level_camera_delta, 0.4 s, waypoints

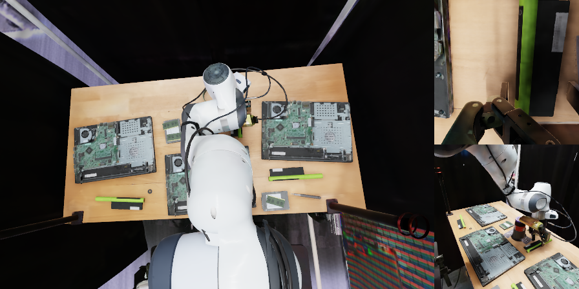R 10 843 270, 16 99 0, -99 16 -3, 69. Camera 861, -8 98 17, 100 8 0

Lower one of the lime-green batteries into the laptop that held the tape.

R502501501501502499499
